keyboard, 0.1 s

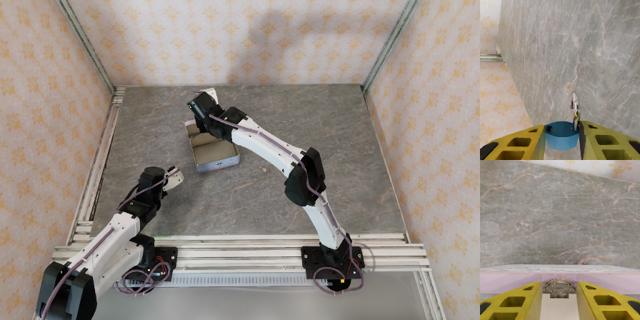R -101 749 591, -21 68 71, 96 0 29, 23. L -293 866 427, -21 59 78, 38 78 -49, 23. Camera 955, 0 87 49, 100 0 0

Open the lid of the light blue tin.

R> w1 x5 L> x11
